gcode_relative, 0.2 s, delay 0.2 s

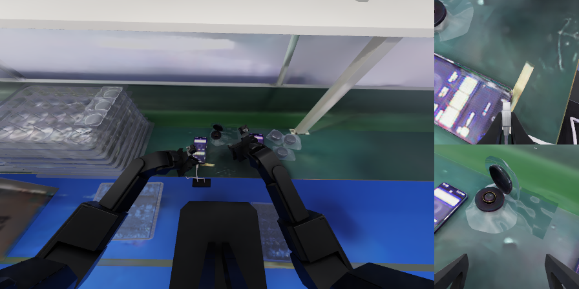R 497 -63 92, 69 39 -61, 50 -87 1, 71. L 422 117 42, 29 -64 -71, -91 -42 0, 8. Base. Camera 218 26 569, 49 0 -87, 1 -100 1

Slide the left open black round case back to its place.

T1 G91 G1 X11.1 Y23.1 Z-10.4 A0.2 B0.3 C-2.7 S72.3
T2 G91 G1 X0.0 Y0.0 Z0.0 A0.0 B0.0 C0.0 S0.0
